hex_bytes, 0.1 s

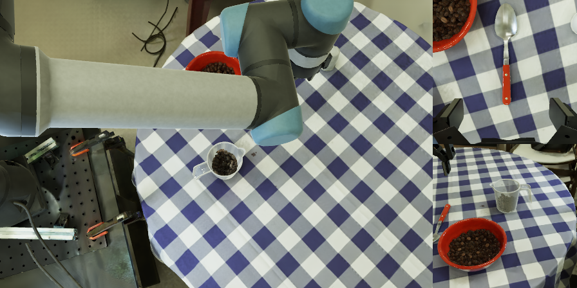R 158 768 336, -1 100 0, 91 1 42, 85. Camera 935, 0 97 25, 100 0 0

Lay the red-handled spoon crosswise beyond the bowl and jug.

800800800800800800003
